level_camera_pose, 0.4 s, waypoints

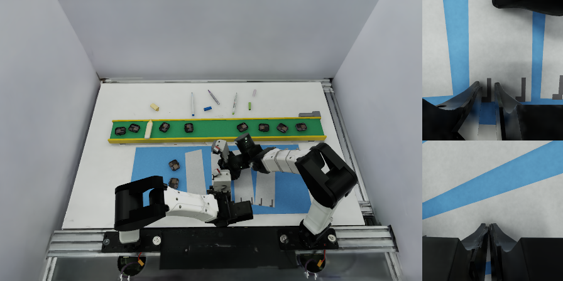R 32 940 405, -76 65 4, 27 26 93, 0. L 21 940 303, -3 71 70, 100 2 3, 17. Camera 962, -1 86 52, 100 1 0
R508735351424565504527526593000 L505735326497571570600502503017

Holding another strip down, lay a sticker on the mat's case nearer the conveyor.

R509736351425566504528526592000 L505731326497571570600501503000
